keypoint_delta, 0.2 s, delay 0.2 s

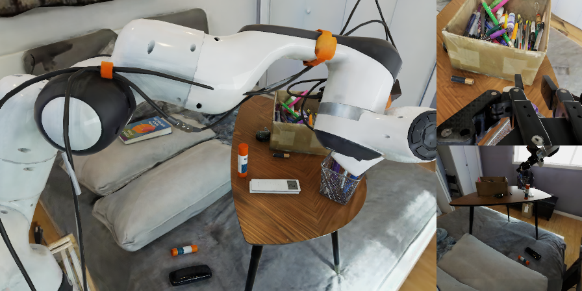R 301 413 627, 4 53 85, 100 -8 0, 23. Camera 575, -1 58 81, 100 2 0

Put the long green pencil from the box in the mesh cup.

R481486559502529478492524485
